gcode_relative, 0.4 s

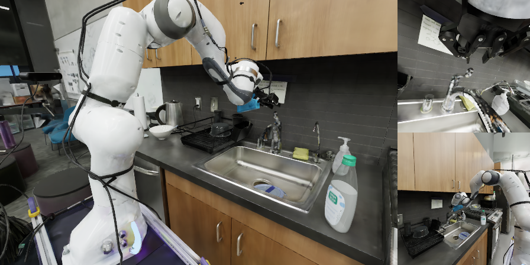R 790 -92 410, 75 -42 -50, -31 -90 29, 44. Camera -157 -500 597, 67 68 -31, 70 -71 -4

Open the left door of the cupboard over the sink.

G91 G1 X-73.8 Y24.3 Z48.2 A7.5 B-2.8 C0.6 S44.5
